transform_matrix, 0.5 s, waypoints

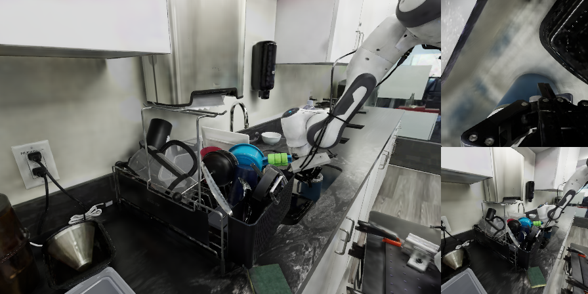R 406 -321 101, -25 -27 -93, 82 45 -35, 0. Camera 246 559 570, 55 -76 -34, -81 -58 -1
matrix: -0.517 0.818 -0.252 0.406 0.850 0.454 -0.269 -0.321 -0.105 -0.353 -0.930 0.101; gripper: 0.000

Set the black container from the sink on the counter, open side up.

matrix: -0.511 0.823 -0.249 0.406 0.854 0.453 -0.258 -0.312 -0.099 -0.344 -0.934 0.042
